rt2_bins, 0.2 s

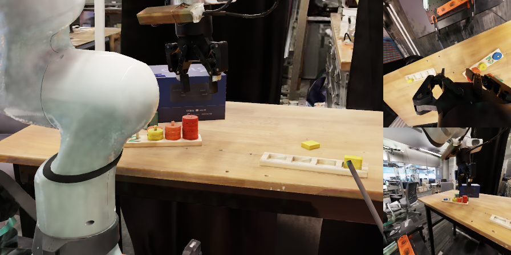R 414 -29 153, -5 -11 -99, 28 95 -11, 64. Camera -608 -415 407, 89 35 -29, 37 -93 0

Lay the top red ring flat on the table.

0 146 138 117 132 126 120 57
